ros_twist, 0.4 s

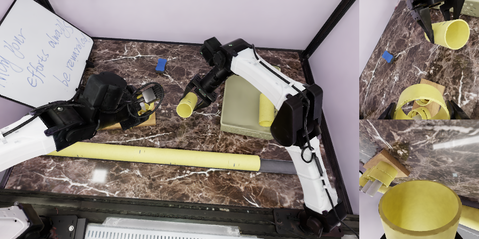R 377 -44 106, -30 64 -71, -55 -72 -42, 51. L 321 93 204, 60 -46 -66, -80 -42 -43, 52. Camera 0 5 724, 45 -3 -89, -2 -100 2

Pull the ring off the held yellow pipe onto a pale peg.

right_twist: {linear: {x: -0.067, y: -0.105, z: 0.039}, angular: {x: -0.03, y: -0.35, z: 0.66}}
right_gripper: {position: 0.011}
left_twist: {linear: {x: 0.077, y: 0.095, z: -0.071}, angular: {x: 0.35, y: 0.63, z: 0.07}}
left_gripper: {position: 0.012}
